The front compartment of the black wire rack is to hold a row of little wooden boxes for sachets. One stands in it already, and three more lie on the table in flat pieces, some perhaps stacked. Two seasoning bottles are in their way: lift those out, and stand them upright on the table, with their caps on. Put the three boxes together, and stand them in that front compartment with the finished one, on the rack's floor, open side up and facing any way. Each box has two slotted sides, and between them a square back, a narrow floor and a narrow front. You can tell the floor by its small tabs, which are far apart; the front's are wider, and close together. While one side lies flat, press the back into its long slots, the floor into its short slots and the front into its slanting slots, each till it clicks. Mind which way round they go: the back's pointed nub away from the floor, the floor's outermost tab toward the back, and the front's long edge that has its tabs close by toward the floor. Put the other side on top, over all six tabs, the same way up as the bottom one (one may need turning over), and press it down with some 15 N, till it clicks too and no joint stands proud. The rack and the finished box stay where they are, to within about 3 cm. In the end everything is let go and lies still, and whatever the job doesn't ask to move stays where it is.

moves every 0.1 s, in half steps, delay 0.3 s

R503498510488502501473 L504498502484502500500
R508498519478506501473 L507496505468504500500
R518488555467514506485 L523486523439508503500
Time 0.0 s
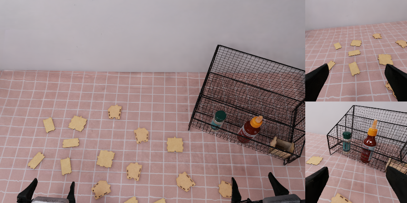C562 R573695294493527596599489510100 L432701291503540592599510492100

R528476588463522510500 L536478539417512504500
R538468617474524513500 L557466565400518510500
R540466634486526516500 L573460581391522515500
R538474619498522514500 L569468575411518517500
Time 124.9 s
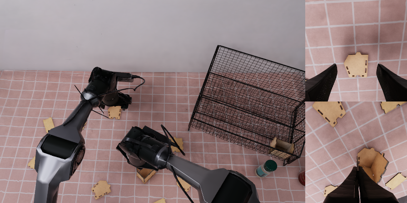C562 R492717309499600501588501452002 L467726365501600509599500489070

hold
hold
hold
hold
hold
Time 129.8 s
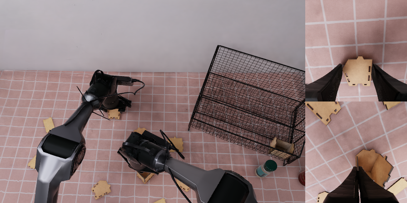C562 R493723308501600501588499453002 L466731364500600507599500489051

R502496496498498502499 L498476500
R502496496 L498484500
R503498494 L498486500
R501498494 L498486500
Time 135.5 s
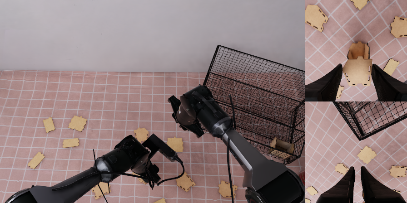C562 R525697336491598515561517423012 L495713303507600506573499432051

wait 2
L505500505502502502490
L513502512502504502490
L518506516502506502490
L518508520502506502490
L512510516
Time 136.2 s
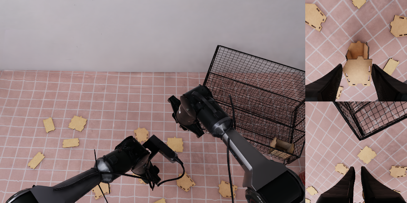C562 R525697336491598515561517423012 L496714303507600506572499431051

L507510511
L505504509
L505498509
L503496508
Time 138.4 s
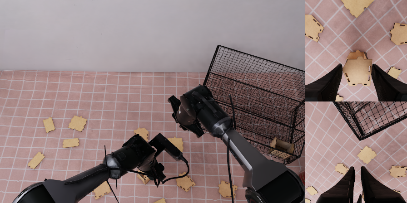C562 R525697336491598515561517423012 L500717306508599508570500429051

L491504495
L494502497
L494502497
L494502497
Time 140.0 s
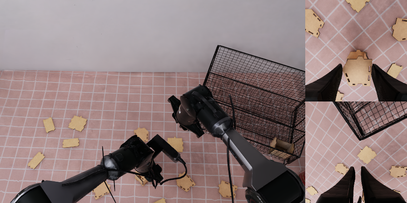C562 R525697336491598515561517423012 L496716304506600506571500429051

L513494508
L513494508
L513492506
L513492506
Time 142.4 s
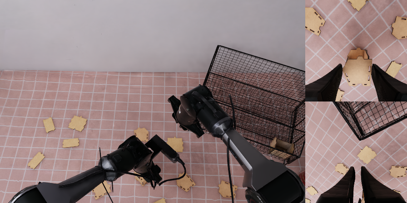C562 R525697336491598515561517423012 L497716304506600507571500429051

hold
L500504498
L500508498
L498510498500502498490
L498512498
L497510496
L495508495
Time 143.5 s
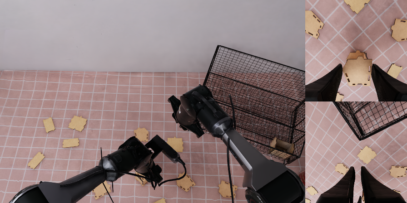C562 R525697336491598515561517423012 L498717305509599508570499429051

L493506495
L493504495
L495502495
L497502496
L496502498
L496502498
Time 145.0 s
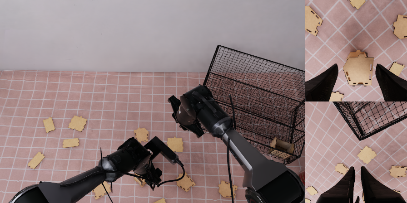C562 R525697336491598515561517423012 L496719304507600506570499429067

L507492505
L505490505
L496484500498500504500
L487480494493502507500
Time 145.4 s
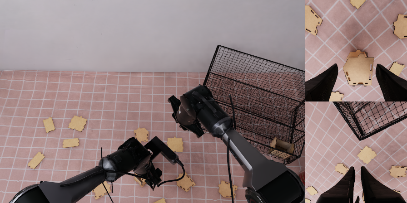C562 R525697336491598515561517423012 L497718304507600506570499429067

L479480489490502513500
L477484489488502515500
L483490494493500511500
L488498499495500505500
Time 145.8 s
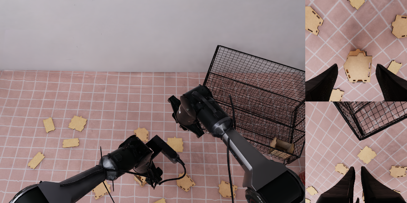C562 R525697336491598515561517423012 L496716303504600503570499429067

L494500501
L496500503
hold
hold
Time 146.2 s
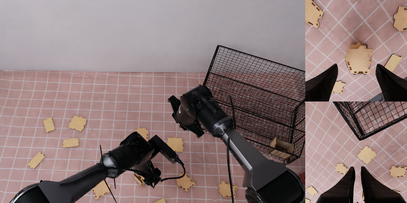C562 R525697336491598515561517423012 L494715302500600500570500429067

hold
hold
hold
hold
L508502503
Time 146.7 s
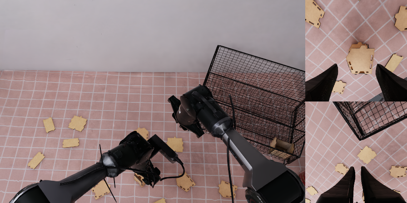C562 R525697336491598515561517423012 L494715303500600500570500429067

L514506504
L521512507502502500500
L525516507
L522518505502504498500
L516518502
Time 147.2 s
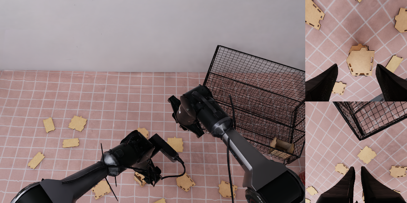C562 R525697336491598515561517423012 L495715304500600500570500428067

L510512499
L508508499
L506506497
L504506497
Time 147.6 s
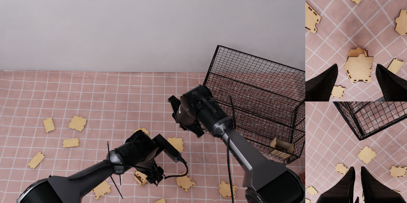C562 R525697336491598515561517423012 L497718304499600500569500428067

L504506497
L502506496
L502504498500500500474
L500502500500500500474
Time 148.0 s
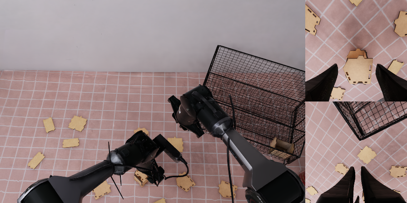C562 R525697336491598515561517423012 L497718304500600500569500427067

L500500500500500500486
L500500500500500500491
L500500500500500500491
L500500500500500500491
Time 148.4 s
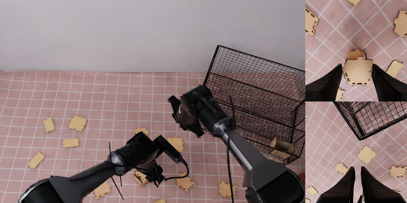C562 R525697336491598515561517423012 L497718304500600500568500427051

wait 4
L500498500
L500496500
L498492500
L498486500
L498486500
L498484500500498502490
L498484502
L498484502
L498486502
L500486502
L500488502
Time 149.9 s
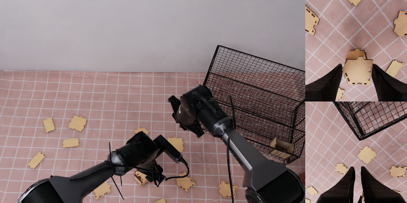C562 R525697336491598515561517423012 L497718304500600500569500427051

L500488502
L500490502
L500492500
L500494500
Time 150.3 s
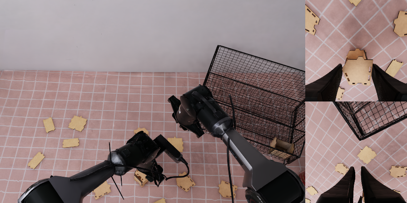C562 R525697336491598515561517423012 L497718304499600500569500428051

hold
hold
hold
hold
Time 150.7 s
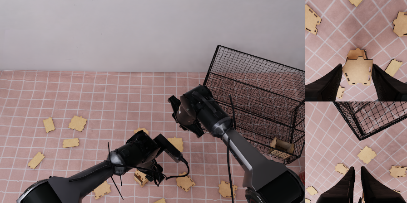C562 R525697336491598515561517423012 L497716304499600500569501428051

L496500498500498500490
L493500495500496502490
L489504495500494504490
L487510492500494504490
L489514493
L493514495
L496510498
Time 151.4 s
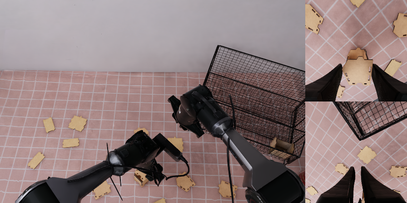C562 R525697336491598515561517423012 L496716304499600501571502430051

L496508498
L498508498
L498508498
L498508498
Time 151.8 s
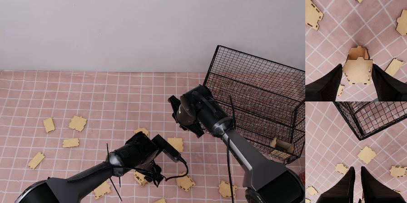C562 R525697336491598515561517423012 L496717304498600500572502430051

L498508498
L498506500
L500504500
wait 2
L500504500
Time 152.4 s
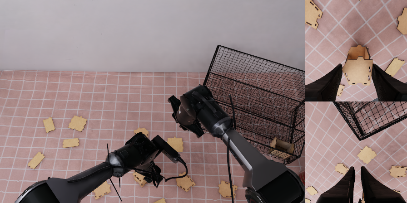C562 R525697336491598515561517423012 L495717303497600500572502430051

L500504500
L500506500
L500508502
L500508500
L500508500
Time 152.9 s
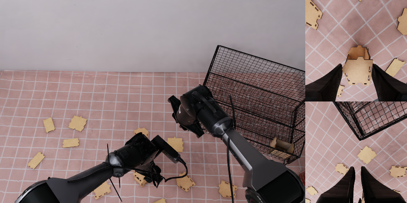C562 R525697336491598515561517423012 L495717303498600500572502430051

L500504500
hold
hold
hold
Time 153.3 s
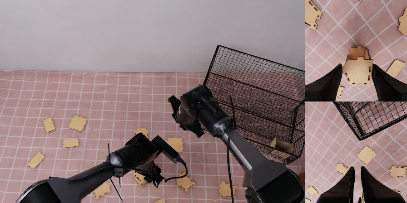C562 R525697336491598515561517423012 L495718303498600500572502430051

L500502500500500500518
L500502500500500500518
L500502500500500500512
hold
hold
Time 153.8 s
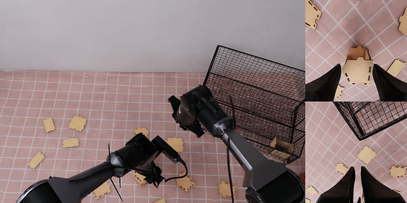C562 R525697336491598515561517423012 L495719303498600500572502430061

hold
L500498500
L500496500
L494486497
L489476495500502498500
L483472492498502496500
L481472492499502494500
L485480492
L491486493
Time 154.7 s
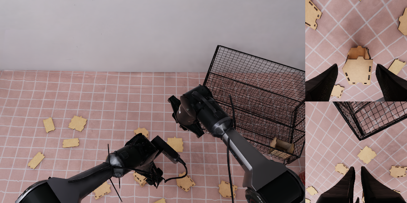C562 R525697336491598515561517423012 L495717303498600501571502430067

L497488494
L498490496
L498490496
L498492496
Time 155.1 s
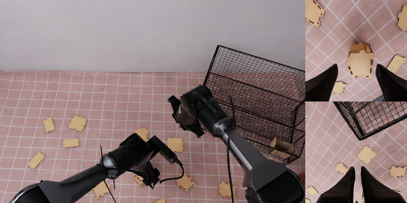C562 R525697336491598515561517423012 L493716303499600501570501429067

L498494498
hold
hold
hold
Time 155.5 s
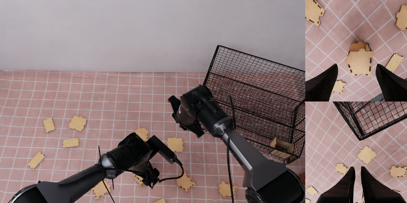C562 R525697336491598515561517423012 L493715302500600500571500429067

hold
L502500500502500500460
L502502498502500500460
L502506498500500500466
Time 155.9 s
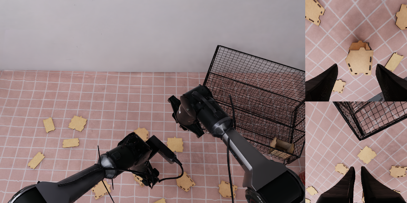C562 R525697336491598515561517423012 L493715302500600500571500429067

L502508498500500500486
L500510498500500500495
L500512496
L502512496
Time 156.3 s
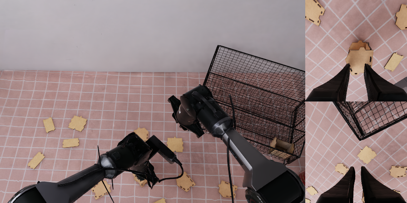C562 R525697336491598515561517423012 L493715302500600500571500429023

L504512498
L506514501
L506516501
L502522498500502502500
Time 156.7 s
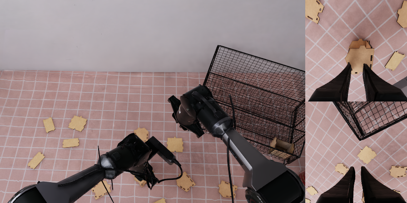C562 R525697336491598515561517423012 L492715301499600499571500429020

L497528494498502504500
L489546489493502509500
L482560482488500513500
L477572477488500517500
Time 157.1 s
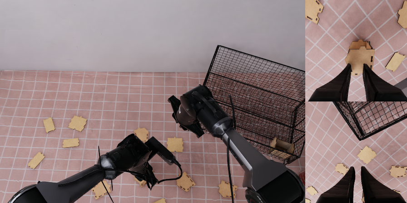C562 R525697336491598515561517423012 L492717301499600499571500430020

L469588472485500522500
L464594467485500526500
L458596463486502531500
L442600447480500530500
L424604430472500531500
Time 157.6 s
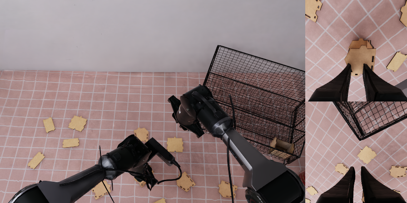C562 R525697336491598515561517423012 L492717301499600499571500430020

L427608435467500526500
L433612439463498526500
L451614456463500524500
L467614470469500524500
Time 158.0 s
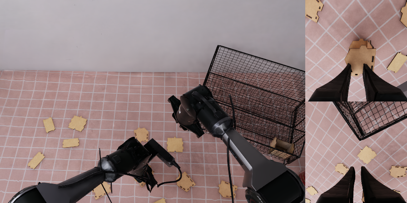C562 R525697336491598515561517423012 L492717301500600502571501430020

L476616479476500529500
L486616486484502530500
L469616474490502533500
L453616458492502535500
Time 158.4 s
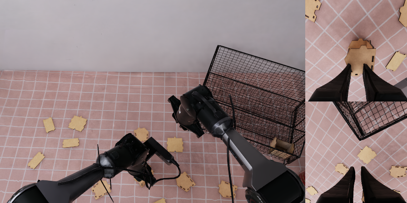C562 R525697336491598515561517423012 L491718301500600496571497430020

L438612444486500531500
L424610430481500528500
L426610433471500523500
L426608433465500524500
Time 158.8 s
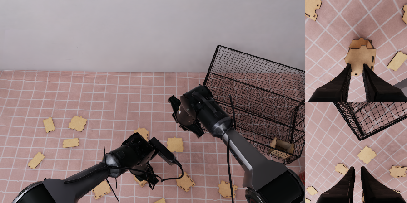C562 R525697336491598515561517423012 L492717301495600499571503430020

L446612449463500524500
L462614463465500524500
L477612477475502525500
L489610489483502524500
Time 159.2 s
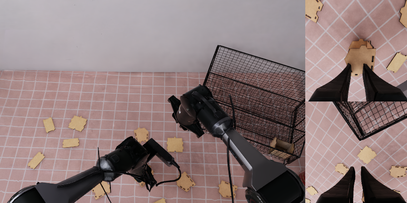C562 R525697336491598515561517423012 L491718301502600500571499430020

L498564498496500514500
L509518505508502501500
L509492505511502495500
L509476505511502493500
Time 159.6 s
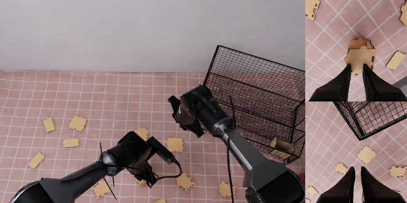C562 R525697336491598515561517423012 L491717301498600495571498430020

L507480505509502495500
L507482507508500497500
L505492507
L505496507
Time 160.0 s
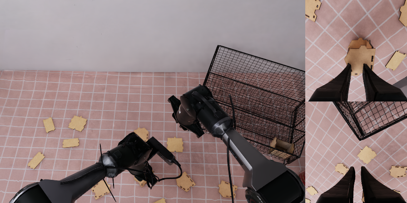C562 R525697336491598515561517423012 L492716301499600497571499429020

L505498509504502498540
L505498509504502498540
L505498509504502498535
L505498507504502498515
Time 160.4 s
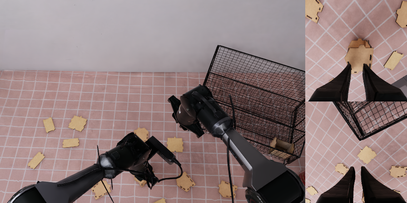C562 R525697336491598515561517423012 L492715301500600498571499430033

L505498507504502498505
L505498507
L503498506
L502498504
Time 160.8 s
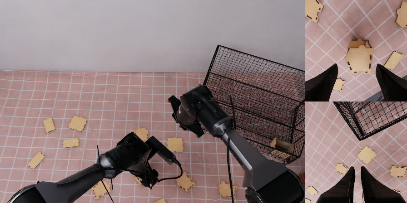C562 R525697336491598515561517423012 L492715301500600498571499430067

hold
hold
hold
hold
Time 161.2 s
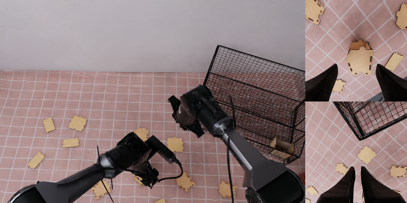C562 R525697336491598515561517423012 L493715302501600500571499430067

L502502500500500502460
L504502498500500502460
L506506499500500502466
L506510497498500504485
L504512497498500504495
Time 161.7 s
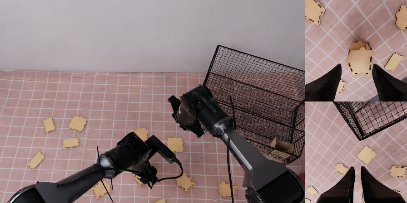C562 R525697336491598515561517423012 L493714302501600500571500429044

L504514497
L500516496
L500516498
L500518498
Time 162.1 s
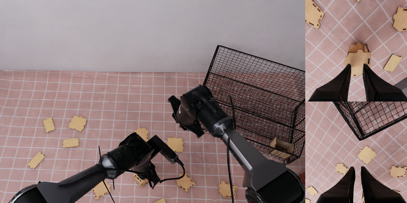C562 R525697336491598515561517423012 L494714302501600501570500428020

L500522498
L497530494496496503500
L491538491493496507500
L480558481486496512500
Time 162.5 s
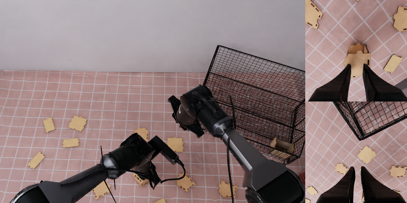C562 R525697336491598515561517423012 L495715302501600501569500428020

L471574474484498516500
L465586470483498522500
L458602465481498528500
L452606460480498530500
